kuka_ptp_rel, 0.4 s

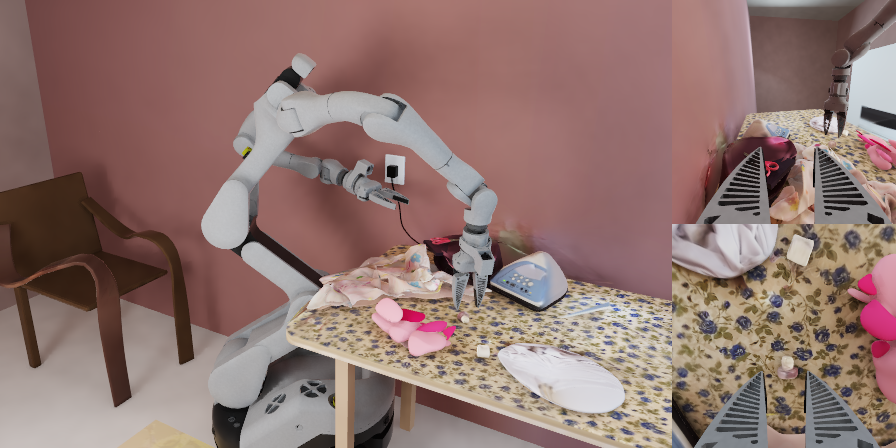R joints 59 -40 -156 -76 -141 -7 -46, 528 -330 69, -2 11 -99, -97 -26 -1, 53. L joints 115 19 -13 -140 -15 -5 -31, 338 102 229, 77 -61 -17, -62 -78 0, 66. Base. Camera 252 -1925 887, -6 94 -34, 100 7 0

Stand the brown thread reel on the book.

R: PTP_REL {A1 -14.13, A2 0.19, A3 5.67, A4 18.89, A5 2.69, A6 -15.13, A7 -3.77}
R: GRIP(52.3)
L: GRIP(67.2)
